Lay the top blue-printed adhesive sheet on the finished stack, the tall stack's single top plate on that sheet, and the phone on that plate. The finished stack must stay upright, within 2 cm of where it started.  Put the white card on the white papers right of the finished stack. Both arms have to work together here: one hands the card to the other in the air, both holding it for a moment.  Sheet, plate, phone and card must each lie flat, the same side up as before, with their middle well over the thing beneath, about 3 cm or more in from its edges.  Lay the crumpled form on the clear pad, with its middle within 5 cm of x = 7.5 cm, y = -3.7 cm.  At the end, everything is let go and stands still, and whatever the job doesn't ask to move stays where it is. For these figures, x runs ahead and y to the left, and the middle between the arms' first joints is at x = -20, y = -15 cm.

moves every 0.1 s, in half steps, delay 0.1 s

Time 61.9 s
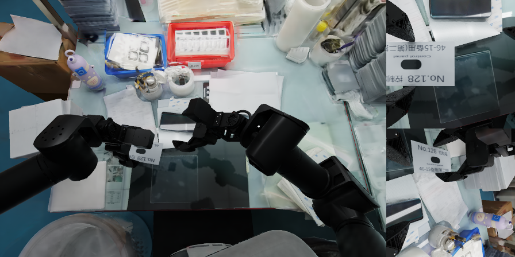C572 R482668301429567523530500595092e588641241 L451688286523597495481499402077e387602227

hold
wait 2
L512492521498504496490
L525488542498508494490
L532484553500508494490
L536482549501508492490
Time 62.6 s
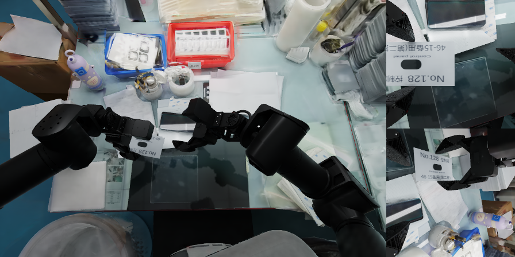C572 R482668301429567523530500595092e588641241 L454687291526596493478498402077e389602230

L539478545501506492490
L539476541500506494490
L551466536500508494490
L563456535500508494490
L564452523500506496490
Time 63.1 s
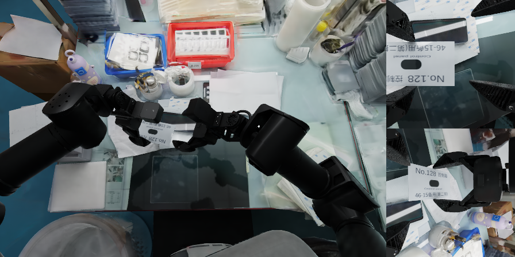C572 R482668301429567523530500595092e588641241 L465681301531595490471500404077e395603239

L557452511
L544460499500502498490
L537468495
L518484497
L508492499
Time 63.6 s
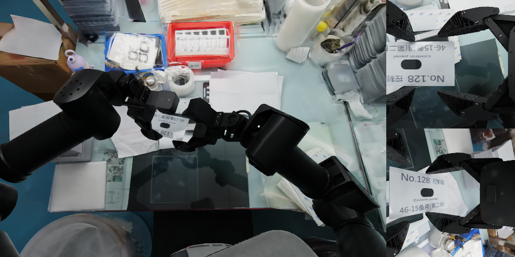C572 R482668301429567523530500595092e588641241 L477671303532594490470500405077e400602246

L502498498
hold
R502502498500500500473
R504504498500500500473
R504504498500500500477
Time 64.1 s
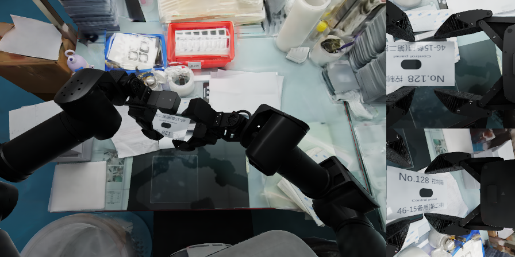C572 R482668301429567523530500595077e588641241 L477671303532594490470500405077e400602246

R504506498500500500488
R504504500500500500488
R504504498500502500488
R504504498
R502506500
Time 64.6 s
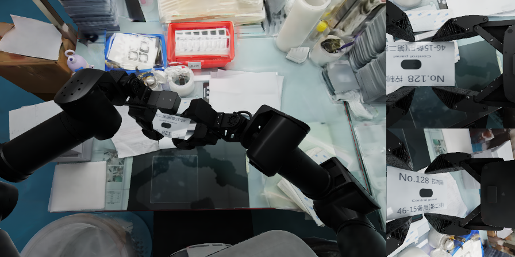C572 R483668301429566523530500595077e589642241 L477671303532594490469500405077e400602246

R502504500
R502504500
R502504500
R502504500
R502504500
R502504500
R502504500 L500500500500500500517
R502504500 L500500500500500500517
L500500502500500500513
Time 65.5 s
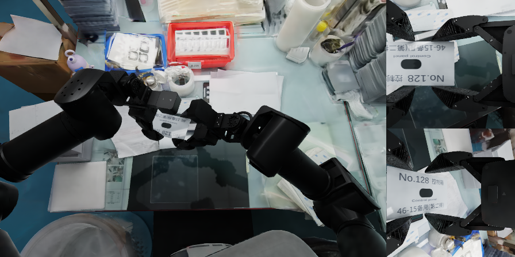C572 R483669301429566523531500595077e589642240 L477671302532594490470500405083e400602246

L498502500500500500506
hold
hold
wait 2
L482488505502502502500
L465476507
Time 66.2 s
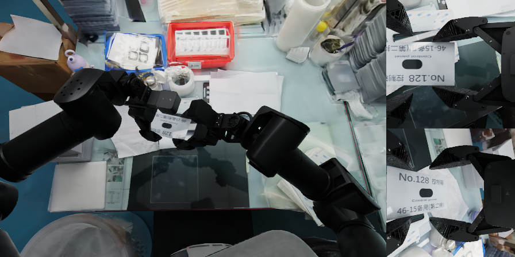C572 R483669301429567523531500595077e589642240 L477670303532594490469500405093e400601246

L439456513509508511500
L421444514515514517500
L419442510519516520472
L421448506520518522472
L428452500520520522464
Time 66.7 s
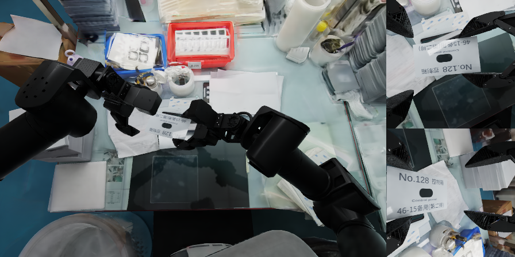C572 R483669301429567523531500595077e589642240 L458658305517599499457507410074e393594239

L432454501518518522477
L434458499518518523474
L436460499520518524482
L464478497511510513489
L490492497
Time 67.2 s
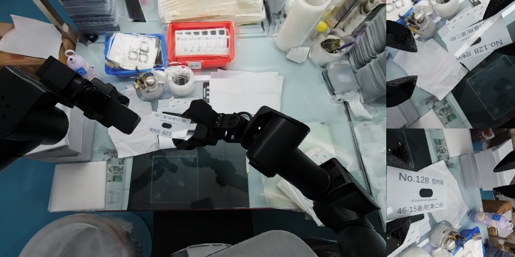C572 R483669301429567523531500595077e589642240 L442648305500599513442511419039e387588232

hold
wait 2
R502504504e502496504
R505514510498500500490e508496503
R514530523496502500490e514494501
R521542534496504502490e522492500
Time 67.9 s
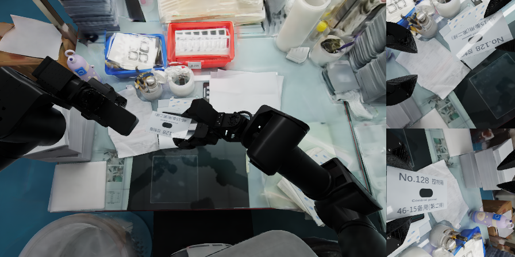C572 R484671303428566522531501595077e591641240 L442648305500599513442510419038e386588231

R535554545496506502490e530490496
R548564554496510504490e535486495
R563570561494512504490e539484493
R583574569496516504490e541482493
R596570576498520504490e543480491
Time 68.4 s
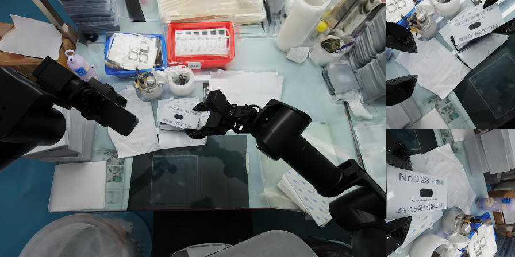C572 R495685317426562526538506592077e599638238 L442648305500599513442510419038e386588231

R616572579500522504490e541480491
R628562580502524504490e541478491
R642556577504526500490e539478491
R647542574506526500490e535478491
R645532566508524501490e533480491
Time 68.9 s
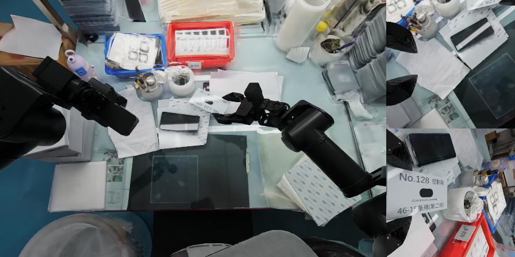C572 R527698337430557544556506582077e609633236 L442648305500599513442510419038e386588231

R636524555508522499490e527482492
R615516541506518496490e523484494
R588508531506514496490e516488495
R555504520504510498490e508492499
R523502508e502496500
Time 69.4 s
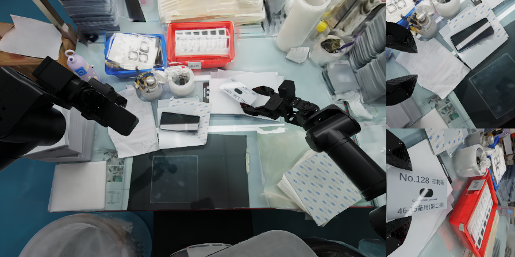C572 R553701346438554557568500574077e614629234 L442648305500599513442510419038e386588231

R506502502
hold
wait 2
R500508502
R500518502
R498524500
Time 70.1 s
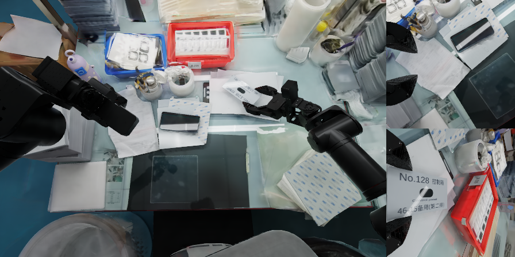C572 R554703347439554558568500573077e614630234 L442648305500599513442510419038e386588231

R498526498
R498526498
R498526498
R496526498
R498524498
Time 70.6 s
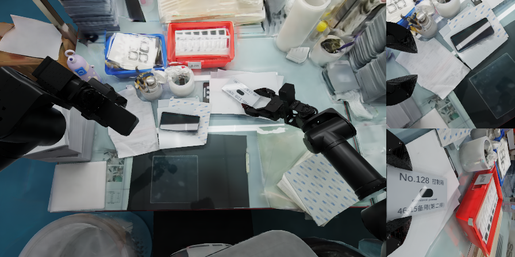C572 R554708347439554558568500573077e611632235 L442648305500599513442510419038e386588231

R498514496500498500516
R498506498500498500516
R496502498500500500513
R496502498500500500506
R496502498
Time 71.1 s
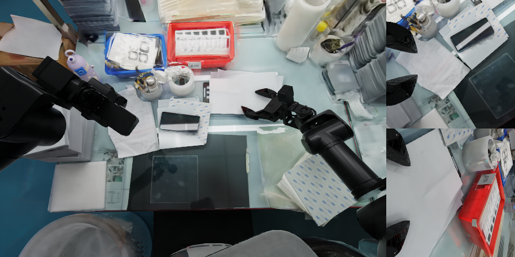C572 R554710347439554558568500573092e610632235 L442648305500599513442510419038e386588231

hold
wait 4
R502482496
R506464494
R521440490
R530428480
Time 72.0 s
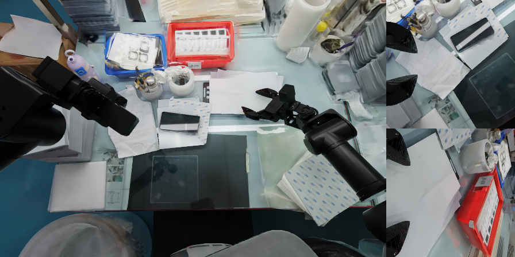C572 R555704345438554557568500573092e615629233 L442648305500599513442510419038e386588231

R534434475
R532444474
R528458476
R526464480
R515480489
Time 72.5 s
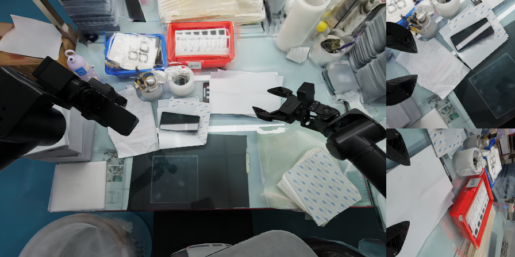C572 R562691338438554557568500573092e625622227 L442648305500599513442510419038e386588231

R508492499
hold
R502496502
R502496502
R504496502
R504498502
hold
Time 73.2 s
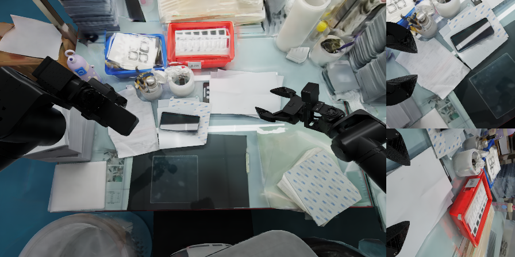C572 R563690338438554557568500573092e627620225 L442648305500599513442510419038e387588232

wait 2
L497510512502500500500e502502502
L487538541508500505500e507508513
L470574576515498511500e516516525
L456610595519500518500e523524534
L442636602522504526500e531530541
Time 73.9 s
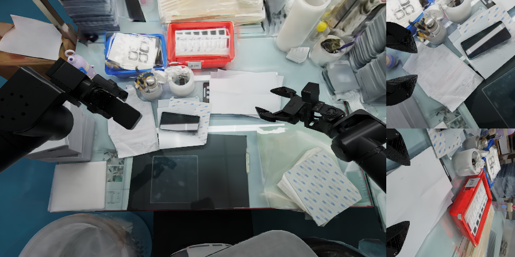C572 R563690338439554557568500573092e627620225 L439657317495597523441516421038e389590235

L428648599523512534500e537534543
L423646586523524540500e539536541
L426636570521532542500e539534537
L435620555515536541500e538532533
L449596538511536537500e534530527
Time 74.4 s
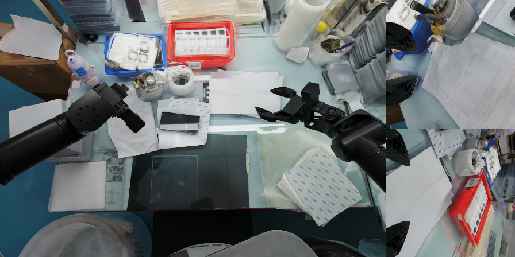C572 R563690338439554557568500573092e627620225 L421693344473581551419510442038e398598245

L464570525508530529500e525522518
L477544510503518518500e515514511
L488520503499508508500e508506505
L496506500
L496500500
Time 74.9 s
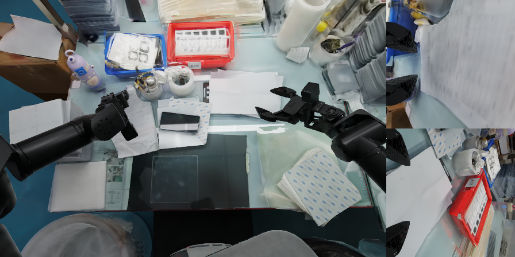C572 R563690338439554557568500573092e627620225 L417702348470575559411500455038e403603249

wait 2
L491518513
L484534527
L482542529
L482542529
L484538525
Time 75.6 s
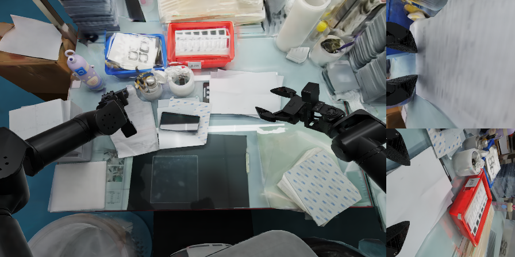C572 R563690338439554557568500573092e627620225 L414708353471575559411500455038e407605251

L484534521
L494520498496496498500
L504508474492494497500
L513500467490494495500
L515498467492496493500
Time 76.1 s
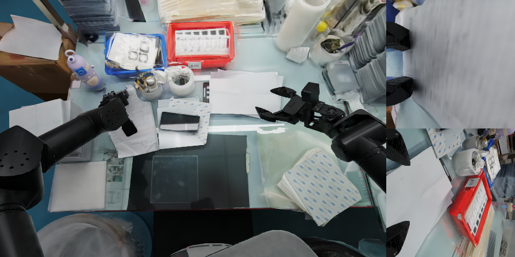C572 R563690338439554557568500573092e627620225 L413714352470578554412499452038e411608252

L514498451489494491500
L511500433485490491500
L509498459490494493500
L509500457490494493504
L511498441487488491500
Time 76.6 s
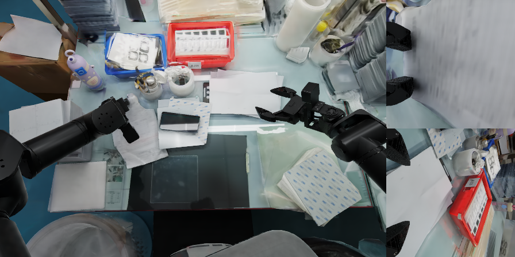C572 R563690338439554557568500573092e627620225 L415714339472585544415499447039e404605249

L507498456491492491500
L509498457491492491500
L509498439487486491500
L508498454492490493500
L510498455495490492500
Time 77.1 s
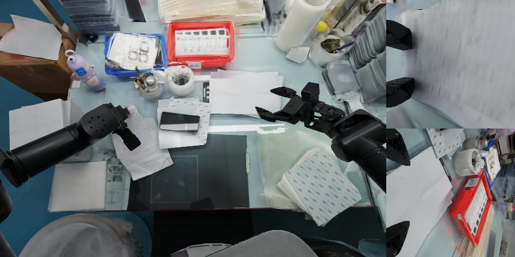C572 R563690338439554557568500573092e627620225 L417714326474591533421500439042e399603244

L511500437491484491500
L510502453492490493500
L514500453492490493500
L515500439491484491500
L514502453495488492500
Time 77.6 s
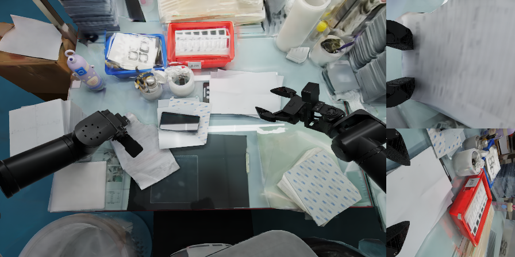C572 R563690338439554557568500573092e627620225 L420714312477595523429500429042e395602239

L516502453495488492500
L521500439491482491500
L518500453492488493500
L522500456495488492500
L526500444493482489500
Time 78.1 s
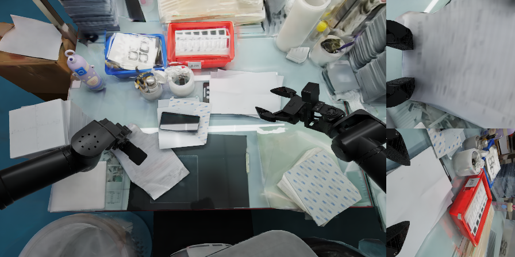C572 R563690338439554557568500573092e627620225 L423714301481597515437500422042e392603235

L524502456494488494500
L527500460496488494500
L536498449495484490500
L527500460495490492500
L529500464494490494500
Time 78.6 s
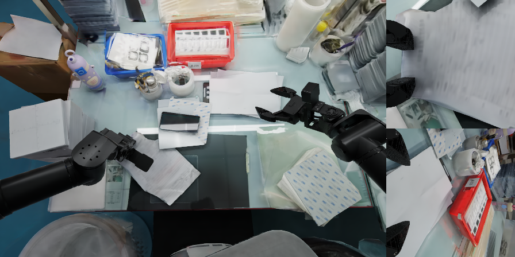C572 R563690338439554557568500573092e627620225 L430714289486599509448500415042e390604231

L538500455495484492500
L554502446495486488500
L556500448495486488500
L556500452495488490500
L560500457497490492500
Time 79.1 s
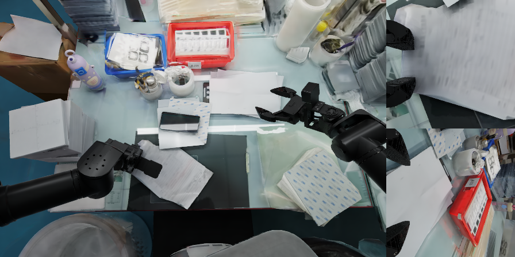C572 R563690338439554557568500573092e627620225 L442714277494600502461500408042e389606230

L534486477498494494500
L509474493
L479446508500500500540
L469424514500500500540
L458418523502498500540
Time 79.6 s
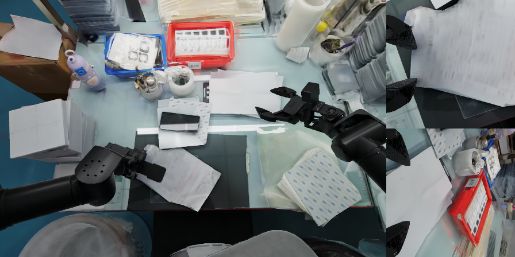C572 R563690338439554557568500573092e627620225 L443704274497600500463499407069e388603228

L454422520502500500524
L473454514502500500512
L491484509502498500505
hold
hold
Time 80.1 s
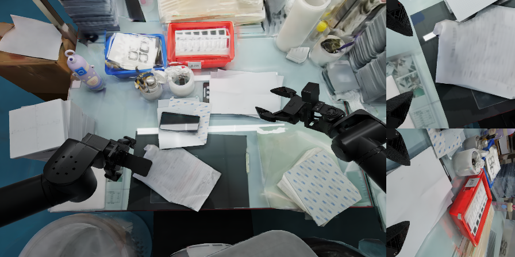C572 R563690338439554557568500573092e627620225 L437695276496600501463500407093e384597223

hold
hold
hold
hold
hold
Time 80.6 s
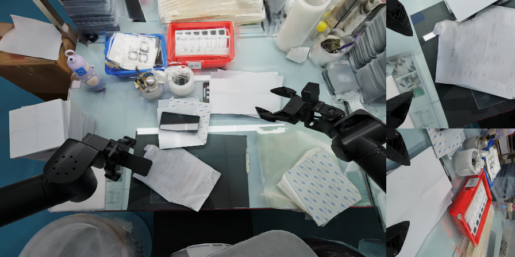C572 R563690338439554557568500573092e627620225 L437695276496600501463499407093e384597223

hold
hold
hold
hold
hold
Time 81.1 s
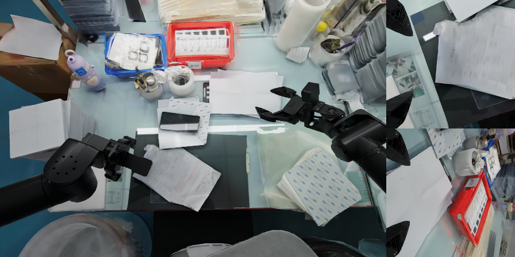C572 R563690338439554557568500573092e627620225 L437695276496600501463499407093e384597223

done
